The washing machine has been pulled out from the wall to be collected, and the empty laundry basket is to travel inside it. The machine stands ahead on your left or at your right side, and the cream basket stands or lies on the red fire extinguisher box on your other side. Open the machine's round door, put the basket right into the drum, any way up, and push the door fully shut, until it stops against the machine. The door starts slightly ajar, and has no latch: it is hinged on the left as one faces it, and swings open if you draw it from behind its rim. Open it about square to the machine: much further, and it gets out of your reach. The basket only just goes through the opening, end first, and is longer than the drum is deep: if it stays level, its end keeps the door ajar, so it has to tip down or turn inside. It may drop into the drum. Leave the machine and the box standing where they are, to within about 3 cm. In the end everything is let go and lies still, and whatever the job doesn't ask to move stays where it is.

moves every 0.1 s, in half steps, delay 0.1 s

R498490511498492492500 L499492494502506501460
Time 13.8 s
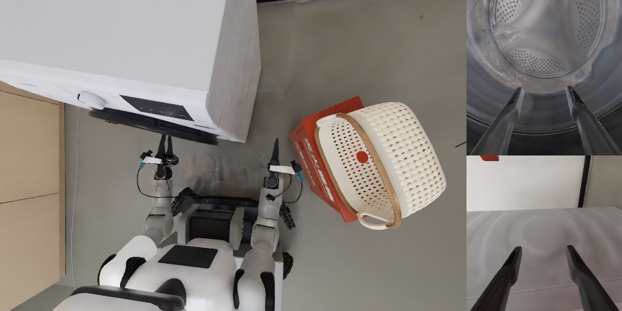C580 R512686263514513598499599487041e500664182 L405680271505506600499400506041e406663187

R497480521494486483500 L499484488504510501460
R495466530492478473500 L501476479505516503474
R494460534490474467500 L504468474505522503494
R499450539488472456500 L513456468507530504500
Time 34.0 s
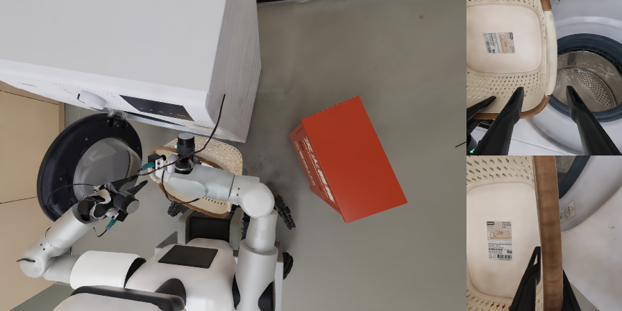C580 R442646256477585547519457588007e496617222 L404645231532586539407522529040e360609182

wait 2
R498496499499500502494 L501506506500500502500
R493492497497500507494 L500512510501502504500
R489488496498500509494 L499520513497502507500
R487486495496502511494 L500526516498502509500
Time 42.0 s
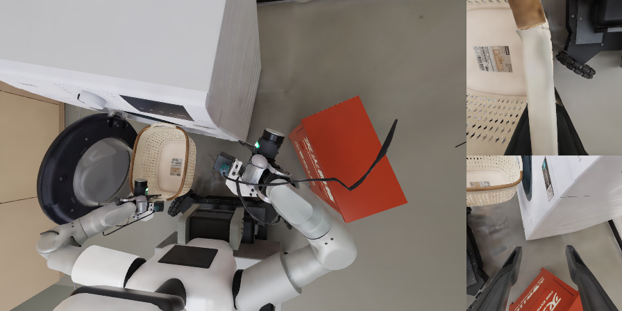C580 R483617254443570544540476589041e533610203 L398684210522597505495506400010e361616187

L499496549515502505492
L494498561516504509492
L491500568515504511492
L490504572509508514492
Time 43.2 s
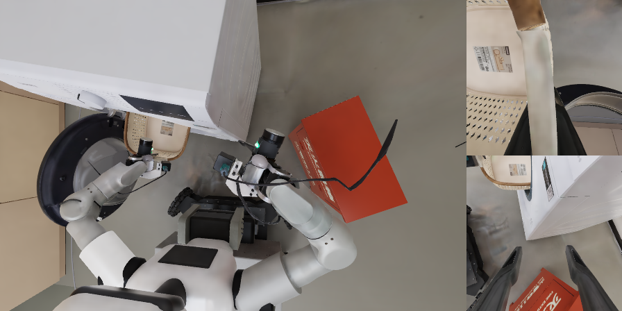C580 R483617254443570544540477589041e533610203 L393686251493597522476519405010e376621211

L516502568506504515492e566506546
L516506560508502515492e567506540
L514504558512502516492
L513506546511502514492
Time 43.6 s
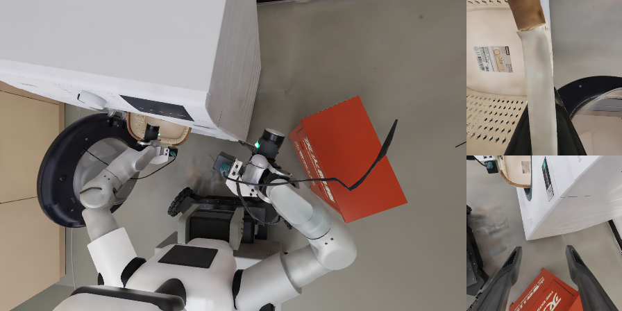C580 R483617254443570544540477589041e533610203 L396687265483595527473522406010e388623219

L510508533509502512492
L505508521506502509492
L506506515504500507492
L502504508
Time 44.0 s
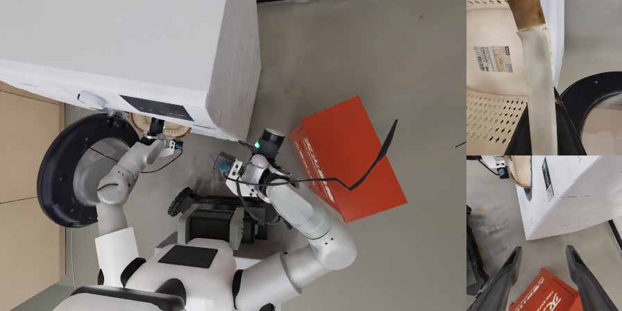C580 R483617254443570544540477589041e533610203 L397688272476591533471526408010e396626221

hold
hold
hold
hold
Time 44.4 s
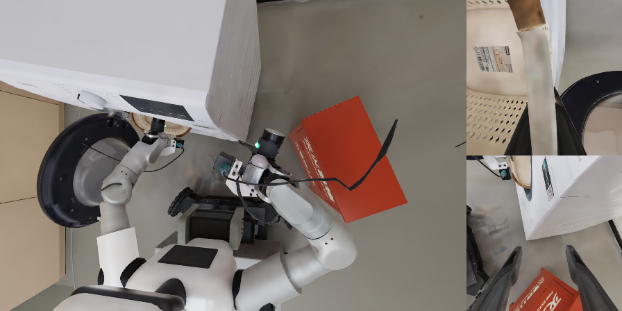C580 R483617254443570544540477589041e533610203 L398688273475591534470526408010e397627222

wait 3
L500500500500500500533
L500500500500500500533
L500500500500502498523
L501500498500502498505
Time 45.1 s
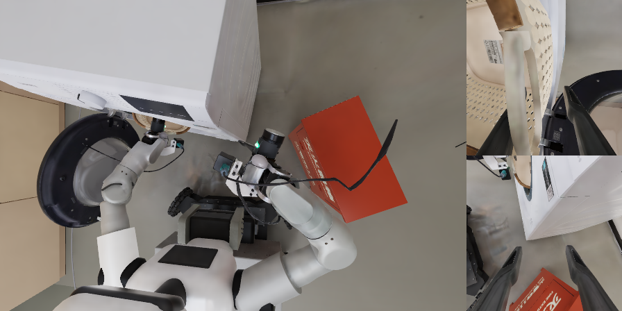C580 R483617254443570544540477589041e533610203 L398688273475591534470526408038e397627222

hold
hold
hold
hold
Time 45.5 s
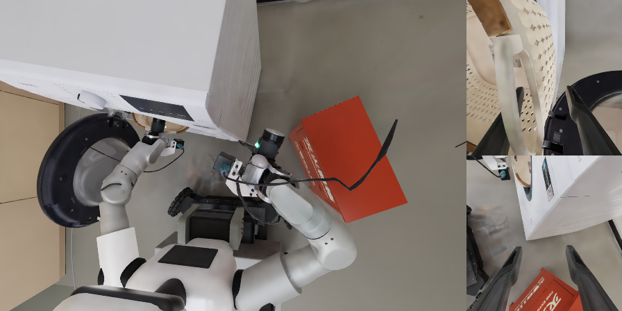C580 R483617254443570544540477589041e533610203 L398688273475591534470526408040e396627222

hold
L504494499503500495500
L505488497504502489500
L507478494505502485500
L510472491508502482500
L512462489510504479500
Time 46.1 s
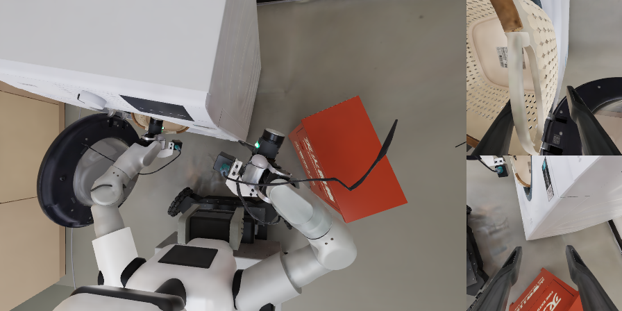C580 R483617254443570544540477589041e533610203 L399685272484592537471531410041e392623221

L513454487509504477500e462452488
L512456481504504481500e466454485
L508460473499506486500
L506468472497504488500
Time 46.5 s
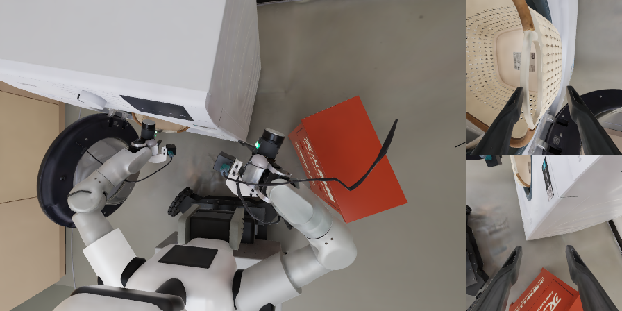C580 R483617254443570544540477589041e533610203 L402677268500591541473539412041e384615218

L503474477498502490500
L503482485498502492500
L502486489
L503492493
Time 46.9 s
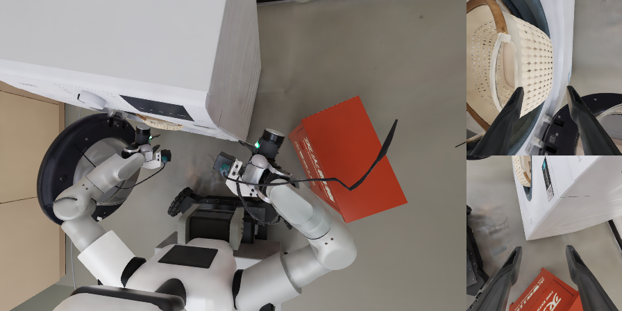C580 R483617254443570544540477589041e533610203 L403672263507592539474540412041e379612215

Le502488501
Le504490501
hold
hold
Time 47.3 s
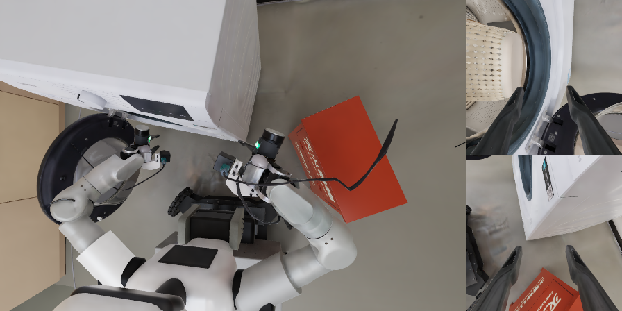C580 R483617254443570544540477589041e533610203 L403671263507592539475540412041e379610214

hold
hold
hold
hold
